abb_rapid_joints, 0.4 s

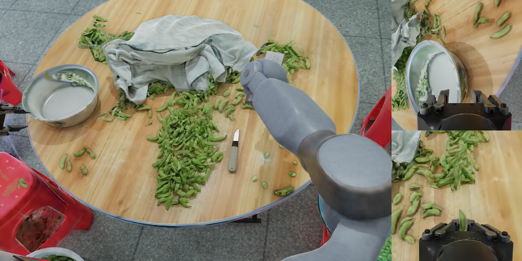R joints 23 75 -76 51 132 -33 40, 740 -93 47, 45 2 -89, 3 -100 0, 13. L joints 110 -28 -76 -100 19 -14 45, 418 556 109, 65 -7 -76, -76 6 -65, 42. Camera 100 -210 851, 50 30 -81, 40 -91 -9
T_ROB_R: MoveAbsJ [23.4,75.5,-76.3,51.4,132.0,-33.0,39.7], vmax, fine, tool0;
T_ROB_R: g_MoveTo 12.6;
T_ROB_L: MoveAbsJ [110.0,-27.8,-76.4,-100.4,18.9,-14.2,44.7], vmax, fine, tool0;
T_ROB_L: g_MoveTo 42.4;

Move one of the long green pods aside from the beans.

T_ROB_R: MoveAbsJ [21.2,78.8,-76.2,45.7,132.2,-32.1,39.5], vmax, fine, tool0;
T_ROB_R: g_MoveTo 8.8;
T_ROB_L: g_MoveTo 41.7;
